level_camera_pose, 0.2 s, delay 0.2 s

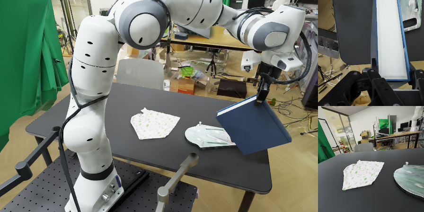R 391 449 716, -4 100 4, 38 -2 92, 44. Camera 778, 0 55 83, 100 0 0
R598612429496600504538498592044

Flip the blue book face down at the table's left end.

R605604432500600500538500593003
